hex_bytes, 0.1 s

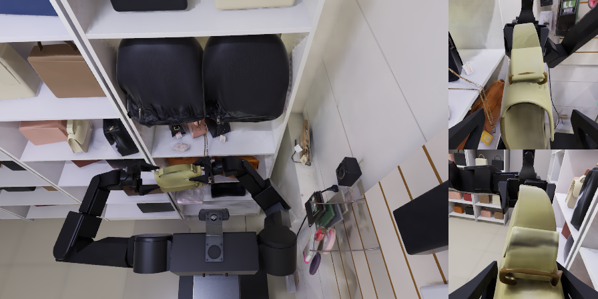R -160 980 471, -98 12 -13, -15 -9 98, 54. L -305 980 453, 98 14 13, 12 5 -99, 84. Camera 1446, -2 86 51, 100 2 0

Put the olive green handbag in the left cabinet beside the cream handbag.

800800800800800800DDE8137FC86D8068077FE27D
